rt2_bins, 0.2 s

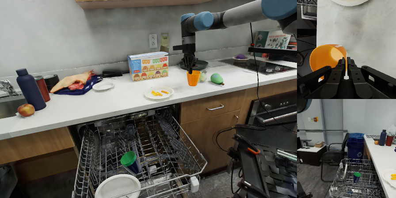R 584 -424 102, -11 10 -99, 73 -66 -15, 4. Camera 444 457 366, 39 -80 -45, -91 -41 -7

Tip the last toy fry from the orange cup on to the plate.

0 128 128 128 127 127 128 255
